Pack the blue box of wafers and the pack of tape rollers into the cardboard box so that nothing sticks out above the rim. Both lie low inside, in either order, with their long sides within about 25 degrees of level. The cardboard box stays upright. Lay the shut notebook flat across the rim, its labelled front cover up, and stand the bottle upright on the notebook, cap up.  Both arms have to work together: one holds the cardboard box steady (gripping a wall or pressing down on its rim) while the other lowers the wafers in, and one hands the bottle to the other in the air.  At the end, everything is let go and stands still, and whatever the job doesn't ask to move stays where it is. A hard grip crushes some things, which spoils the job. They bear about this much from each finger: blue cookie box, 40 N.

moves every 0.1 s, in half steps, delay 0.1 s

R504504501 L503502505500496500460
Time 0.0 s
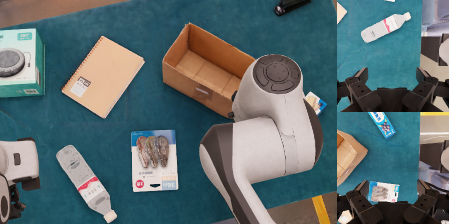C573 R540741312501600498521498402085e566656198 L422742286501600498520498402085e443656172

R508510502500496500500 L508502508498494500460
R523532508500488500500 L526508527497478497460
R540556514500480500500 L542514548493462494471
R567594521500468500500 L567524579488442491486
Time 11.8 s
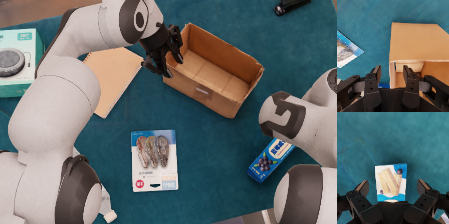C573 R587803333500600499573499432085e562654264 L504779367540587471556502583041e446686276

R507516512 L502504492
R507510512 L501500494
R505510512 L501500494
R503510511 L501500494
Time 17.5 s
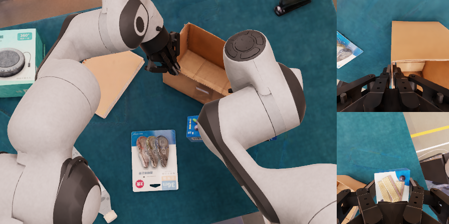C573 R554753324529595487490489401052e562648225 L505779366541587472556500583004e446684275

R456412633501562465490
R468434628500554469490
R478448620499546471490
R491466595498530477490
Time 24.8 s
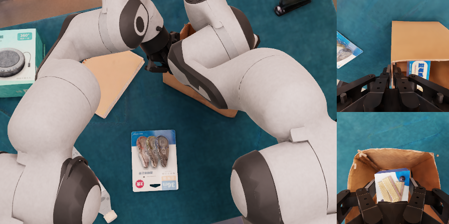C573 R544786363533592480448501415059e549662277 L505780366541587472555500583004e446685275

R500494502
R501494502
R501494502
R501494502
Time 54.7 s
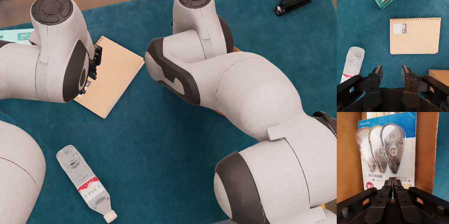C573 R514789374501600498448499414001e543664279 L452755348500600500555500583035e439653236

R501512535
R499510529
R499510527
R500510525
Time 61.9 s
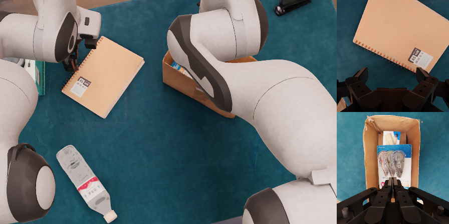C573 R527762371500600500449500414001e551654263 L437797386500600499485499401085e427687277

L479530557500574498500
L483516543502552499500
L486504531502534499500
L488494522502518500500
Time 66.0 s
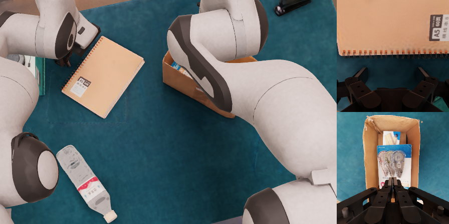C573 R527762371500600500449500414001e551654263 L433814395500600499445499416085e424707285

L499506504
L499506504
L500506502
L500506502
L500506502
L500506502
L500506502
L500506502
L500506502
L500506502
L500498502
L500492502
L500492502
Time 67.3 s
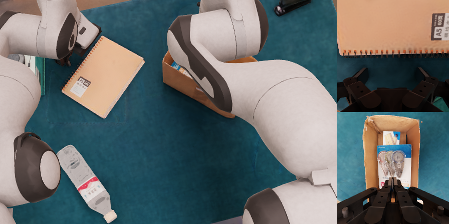C573 R527762371500600500449500414001e551654263 L433815396499600499445499416085e424707285

L500492500
L500494498
L501494496
L501494496
L501494496
L501494496
L501494496
L501494496
L501494496
L501494496
L501494496
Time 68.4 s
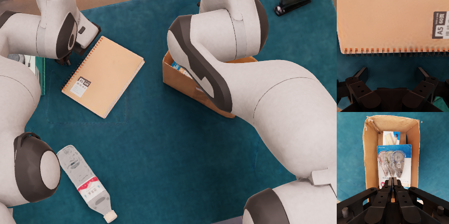C573 R527762371500600500449500414001e551654263 L433814396499600500445500416085e424707285

L501494496
L501494496
L501496496
L503494495
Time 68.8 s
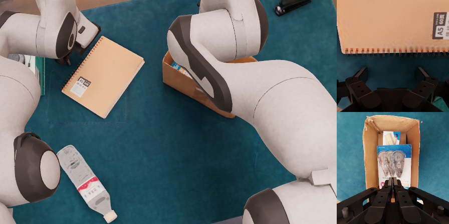C573 R527762371500600500449500414001e551654263 L433814396500600500446500416085e424707285

L506490493
L511490490
L514490487
L519492482
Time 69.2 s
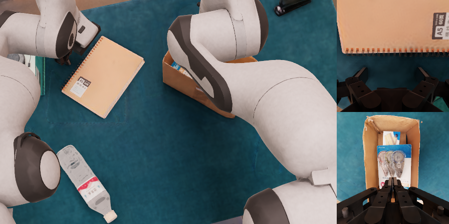C573 R527762371500600500449500414001e551654263 L433814396500600500446500416085e424707285

L524492477
L530494472
L533494469
L537496466501502502500
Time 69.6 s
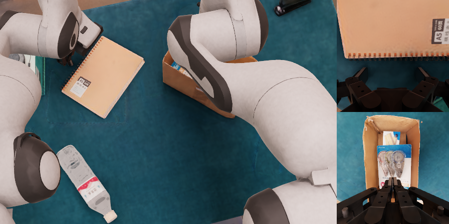C573 R527762371500600500449500414001e551654263 L435813395501600499445500417085e425706285

L538496464501504502500
L541496461501506502500
L542496457501508502500
L543496453501510502500
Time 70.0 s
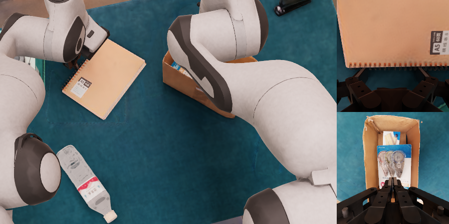C573 R527762371500600500449500414001e551654263 L440813392501600499443500418085e425703284

L543496451501512502500
L542496449503512503500
L542498449503514503500
L540498448503516505500
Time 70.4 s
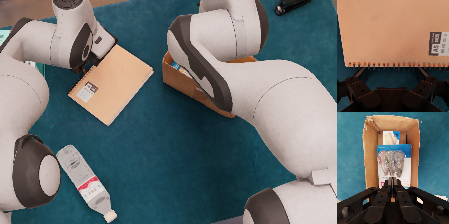C573 R527762371500600500449500414001e551654263 L446813388502600499440500420085e426698283

L538496448503516505500
L536496447503518505500
L534496447503518505500
L532496446503518505500
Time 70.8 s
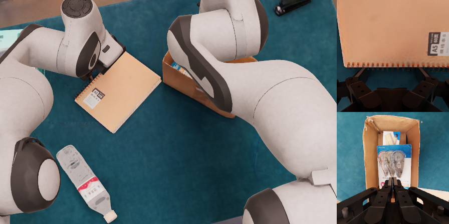C573 R527762371500600500449500414001e551654263 L452813382502600499436501423085e427694281

L530496446502518507500
L533498444503518505500
L535498443503518505500
L535500445503518505500
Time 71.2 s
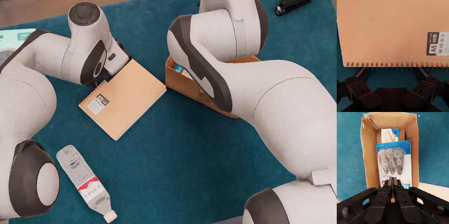C573 R527762371500600500449500414001e551654263 L456813377502600499432500427085e428691279

L530498448503518505500
L525498451503518505500
L522498454505516505500
L519498457505516505500
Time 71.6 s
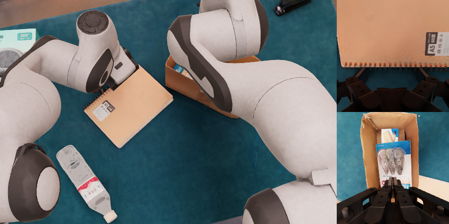C573 R527762371500600500449500414001e551654263 L461813372502600498428500431085e429688278

L517498459505514505500
L516500463503514505500
L513500466503512505500
L509500473503510505500
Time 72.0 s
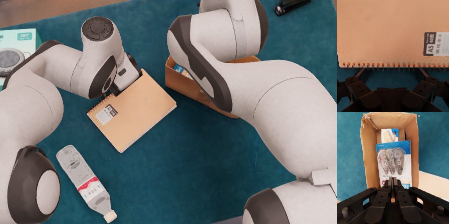C573 R527762371500600500449500414001e551654263 L463813369502600498425500433085e429686276

L505500479505510503500
L505498481505508503500
L502498482505508503500
L502498482503508505500
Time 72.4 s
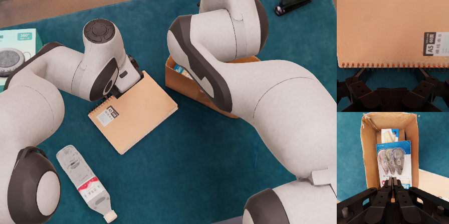C573 R527762371500600500449500414001e551654263 L464814368502600498425500434085e430685276

L502498484503508505500
L502498484503506503500
L503498488
L500498494
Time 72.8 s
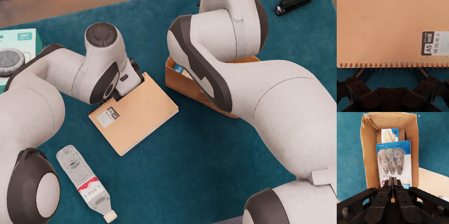C573 R527762371500600500449500414001e551654263 L464814366500600500423500437085e430684275

hold
hold
L499502504
L499502506
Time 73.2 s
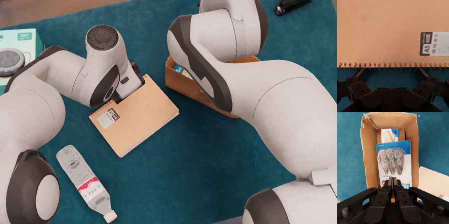C573 R527762371500600500449500414001e551654263 L464813365500600500422500437085e430683275

L499502506
L499502506
L499502506
L499502504
L499502504
L501502504
L501502504
L502500500
L502498499
L504498493
L505498489500498500500
L507498481
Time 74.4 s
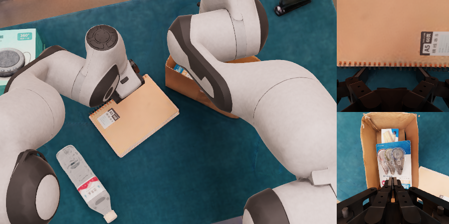C573 R527762371500600500449500414001e551654263 L464813365500600500423500437085e430683275

L509498473
L513496464498496500500
L515494458498494501500
L519492451498492501500
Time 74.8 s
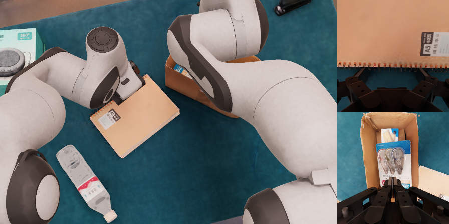C573 R527762371500600500449500414001e551654263 L464814364500600500424500435085e430683274

L521492448500492502500
L526492445500492500500
L527492443500492500500
L525492442498490501500
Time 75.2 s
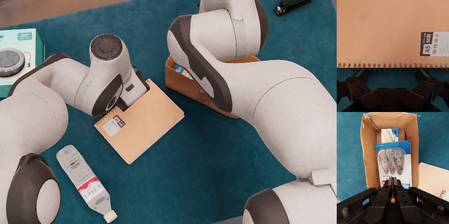C573 R527762371500600500449500414001e551654263 L467814359500600501427501432085e431680273

L523492442498490501500
L525492442498490501500
L525492442500490502500
L527492443500488500500
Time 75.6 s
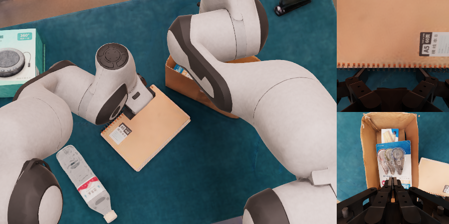C573 R527762371500600500449500414001e551654263 L471814353500600500430500428085e433678271

L527492443500488500500
L527492441500488502500
L527492441498488501500
L530492439498486501500
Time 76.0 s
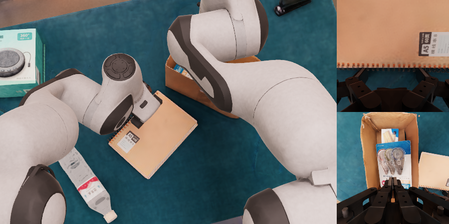C573 R527762371500600500449500414001e551654263 L475814347500600501435501424085e435675269

L530492439498486501500
L532494438500484500500
L535492437500484500500
L538492433500484500500
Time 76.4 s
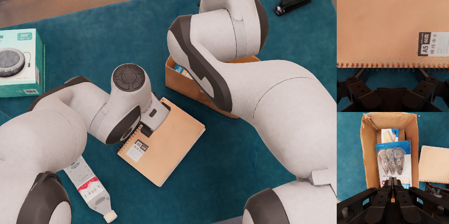C573 R527762371500600500449500414001e551654263 L480814341500600501440501420085e437673266

L540492432498482501500
L544492431498482501500
L546492431498482500500
L548492434498480500500
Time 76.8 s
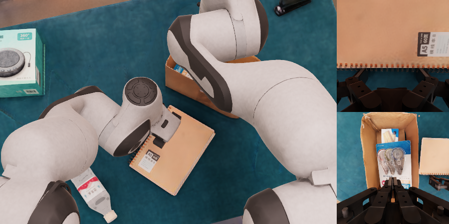C573 R527762371500600500449500414001e551654263 L486814333500600501447500415085e441670264

L548492434498480500500
L549492436498480500500
L551492437498480500500
L553494439500480500500
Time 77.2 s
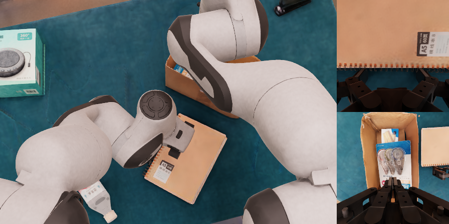C573 R527762371500600500449500414001e551654263 L494814326500600500454500411085e446669262

L553494439500480500500
L552494441500480500500
L554494443498480500500
L553492445498480500500
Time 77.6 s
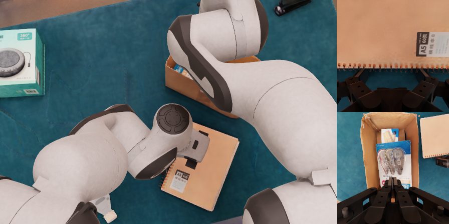C573 R527762371500600500449500414001e551654263 L503814319500600501463501407085e450668260

L554492450498480500500
L555494452498480500500
L557494453498480500500
L560496457498480500500
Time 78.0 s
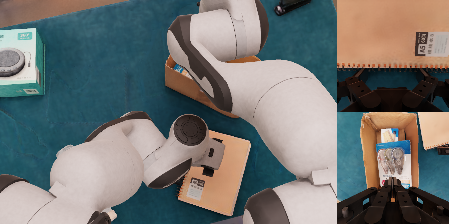C573 R527762371500600500449500414001e551654263 L512815312500600500472500404085e455668258

L564496460500480500500
L566496467500482500500
L569498472498482500500
L569498478498482500500
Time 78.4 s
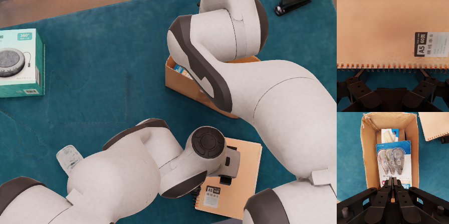C573 R527762371500600500449500414001e551654263 L521814306500600501480501402085e460668256

L567500480498482501500
L564504483496484501500
L564508483496484501500
L561512487494486500500
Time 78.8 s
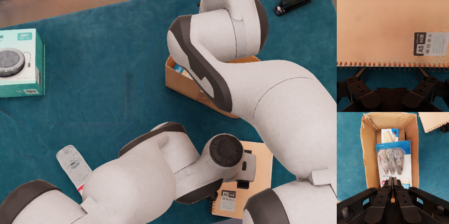C573 R527762371500600500449500414001e551654263 L530813303500600502488502401085e464668254

L559516488494486500500
L554516489494486500500
L552518490493488502500
L546518491493488502500
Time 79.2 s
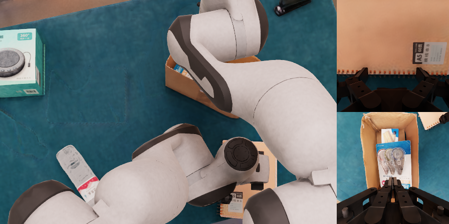C573 R527762371500600500449500414001e551654263 L537812302501600502493503400085e467669254

L546516491493490502500
L541516492495490503500
L537516491496490501500
L533514492494492500500
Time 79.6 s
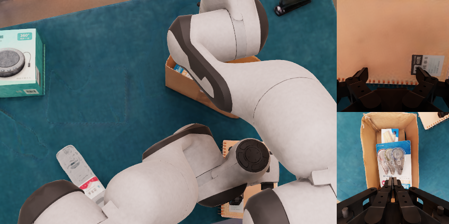C573 R527762371500600500449500414001e551654263 L542812301500600503498503400085e470671254

L529512493493494502500
L522512495493494502500
L517512496493496502500
L514512495494496500500
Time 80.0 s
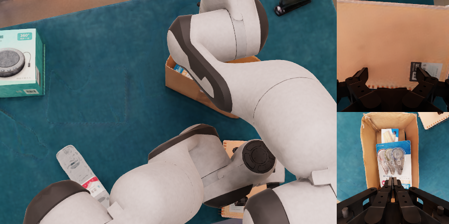C573 R527762371500600500449500414001e551654263 L545812300500600502499502400085e471672253

L510512494494496500500
L510512494493496502500
L510512494495498503500
L509512496
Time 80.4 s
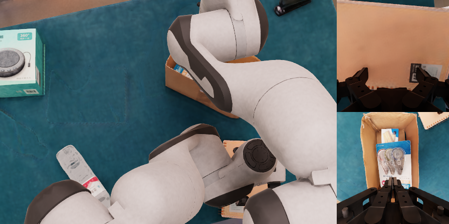C573 R527762371500600500449500414001e551654263 L545812300500600501501501400085e472672254

L509510496
L507510498
L505510497
L502508499
